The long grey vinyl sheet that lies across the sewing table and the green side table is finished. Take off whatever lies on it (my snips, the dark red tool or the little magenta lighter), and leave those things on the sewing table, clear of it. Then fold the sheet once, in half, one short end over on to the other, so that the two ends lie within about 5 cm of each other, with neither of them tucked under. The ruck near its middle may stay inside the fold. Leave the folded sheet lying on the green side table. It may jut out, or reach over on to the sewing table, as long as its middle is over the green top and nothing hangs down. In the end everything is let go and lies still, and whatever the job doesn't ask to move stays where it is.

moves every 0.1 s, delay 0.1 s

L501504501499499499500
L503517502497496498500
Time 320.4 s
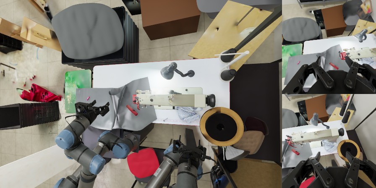C573 R508691197507588547599501484088 L383686243507586551599499488087

L505536504494491496500
L507556504491487494500
L508571503488483492500
L508584498486479491500
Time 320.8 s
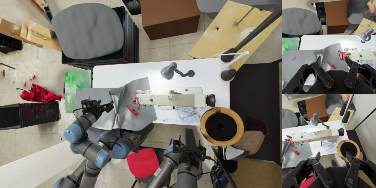C573 R508691197507588547599501484088 L385704244506590543600492503087

L506592492485476492500
L503597484484474492500
L501598477484473493500
L498595470484472494500
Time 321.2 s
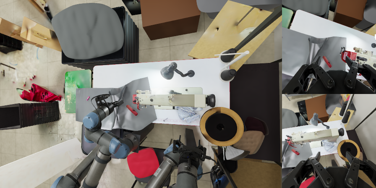C573 R508691197507588547599501484088 L387734240504596528594487532087

L495589464484472497500
L493580461485474498500
L492568460487476499500
L493555464490480499500
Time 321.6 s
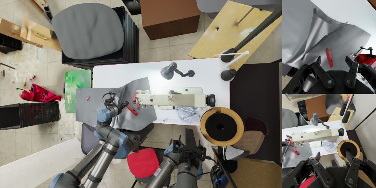C573 R508691197507588547599501484088 L384769225501600507574495567087

L494540471492485500500
L496525481495491500500
L498510491498496500500
L499502498
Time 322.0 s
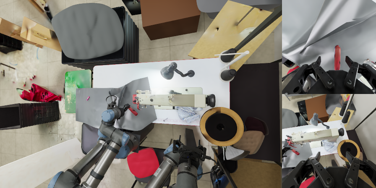C573 R508691197507588547599501484088 L382779217500600500564500577087

hold
hold
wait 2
L505504501500500500474
L510507501500500500474
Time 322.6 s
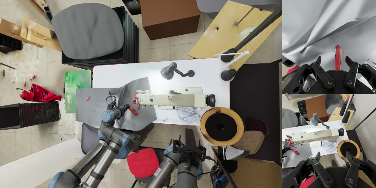C573 R508691197507588547599501484088 L382779217500600500564500577087

L513511501499500500475
L513510500499500500491
L513511500
L513510500
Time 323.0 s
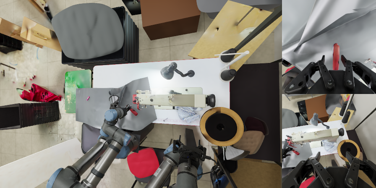C573 R508691197507588547599501484088 L387783218500600500564500577061

L508507500
L508507501
L510508501
L508511500
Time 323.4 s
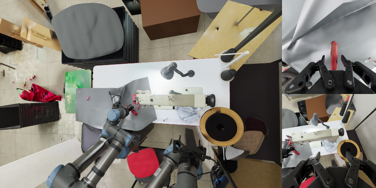C573 R508691197507588547599501484088 L390785218500600500564500577061

L503510499
L499508499
L500506500
L500504499
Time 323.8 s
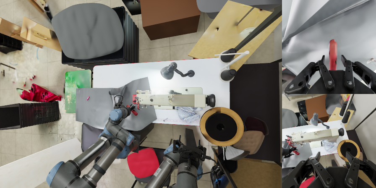C573 R508691197507588547599501484088 L391789218500600500564500577061

L500503499
L500501499500500500460
L500500500500500500460
L500500499500500500460
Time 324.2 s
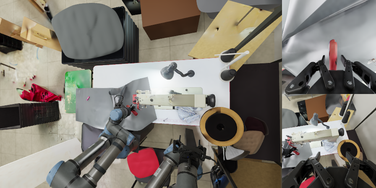C573 R508691197507588547599501484088 L391789218500600500564500577052

L500500499500500500460
L500500500500500500470
L500500500500500500470
L500500500500500500470
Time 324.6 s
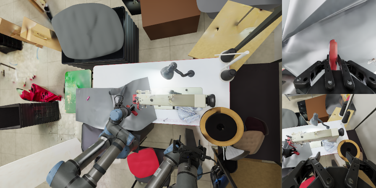C573 R508691197507588547599501484088 L391789218500600500564500577030

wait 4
L500495500
L499489500
L499485501
L499484501
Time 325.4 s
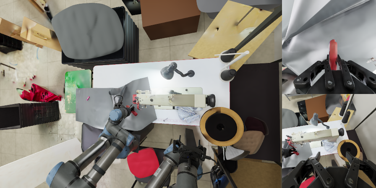C573 R508691197507588547599501484088 L391786218500600499564500577030

L499485501
L498484501
L497485501501497500490
L497484501501494500490
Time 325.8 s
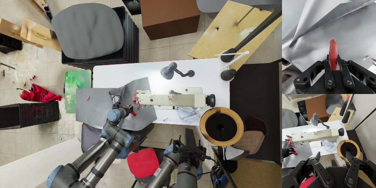C573 R508691197507588547599501484088 L390782218500600499564500577030

L496484501500492500490
L495484501500492500490
L495484501500492500490
L495485500500491500490
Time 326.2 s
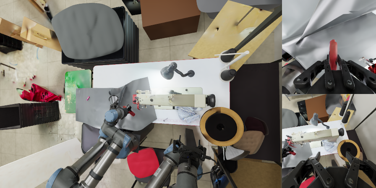C573 R508691197507588547599501484088 L389776218500600500557500582030

L493484501500491500490
L492485500500491500490
L495489501501495500490
L495490501500495500490
